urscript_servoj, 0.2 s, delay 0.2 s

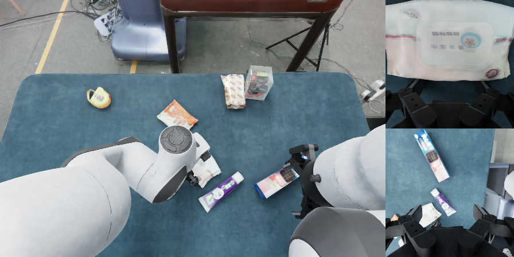R joints 0 -41 -1 -152 0 113 44, 338 -249 314, 3 2 -100, -100 0 -3, 85. L joints -20 25 -9 -133 10 157 -29, 448 -11 10, 0 0 -100, -80 -60 0, 85. Camera 288 -40 770, 39 -1 -92, -3 -100 0
servoj([0.0080, -0.7170, -0.0180, -2.6590, 0.0079, 1.9731, 0.7719]) # right
rq_move(0) # right
servoj([-0.3546, 0.4331, -0.1529, -2.3199, 0.1695, 2.7485, -0.5032]) # left
rq_move(0) # left

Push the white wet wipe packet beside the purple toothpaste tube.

servoj([-0.3798, 0.4537, -0.1445, -2.2777, 0.1516, 2.7243, -0.5674]) # left
